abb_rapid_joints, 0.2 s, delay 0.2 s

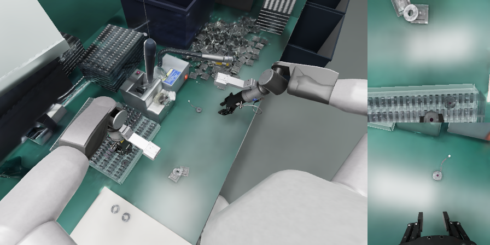R joints 63 83 -86 -100 62 35 21, 433 -329 98, 39 31 -86, 62 -78 0, 34. L joints -99 13 129 -66 -14 -19 -60, 499 86 96, 3 1 -100, -43 90 0, 24. Camera 123 88 879, 39 -27 -88, -57 -82 0
T_ROB_R: MoveAbsJ [62.6,82.5,-85.5,-100.5,62.3,34.6,20.9], vmax, fine, tool0;
T_ROB_R: g_MoveTo 33.9;
T_ROB_L: MoveAbsJ [-99.2,13.5,129.1,-66.0,-13.5,-18.6,-59.8], vmax, fine, tool0;
T_ROB_L: g_MoveTo 24.1;

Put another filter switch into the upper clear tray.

T_ROB_R: g_MoveTo 34.5;
T_ROB_L: MoveAbsJ [-97.3,12.7,129.7,-64.9,-12.5,-18.4,-58.3], vmax, fine, tool0;
T_ROB_L: g_MoveTo 13.2;
